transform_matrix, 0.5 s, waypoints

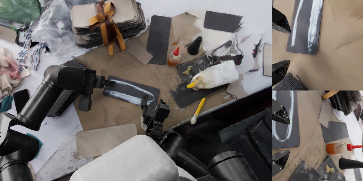R 330 -176 50, 73 -28 -63, -49 -85 -18, 65. L 473 31 46, 15 -28 -95, 48 86 -18, 65. Camera 174 -42 1023, 22 -6 -97, -26 -96 0
right matrix: 0.486 -0.487 0.725 0.330 -0.435 -0.855 -0.283 -0.176 0.758 -0.178 -0.627 0.050; gripper: 0.065
left matrix: -0.862 0.484 0.149 0.473 0.433 0.857 -0.278 0.031 -0.263 -0.176 -0.949 0.046; gripper: 0.065

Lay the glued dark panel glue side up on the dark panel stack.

right matrix: 0.478 -0.509 0.716 0.324 -0.447 -0.843 -0.300 -0.181 0.756 -0.176 -0.631 0.045
left matrix: -0.847 0.509 0.153 0.476 0.456 0.843 -0.285 0.026 -0.274 -0.172 -0.946 0.043
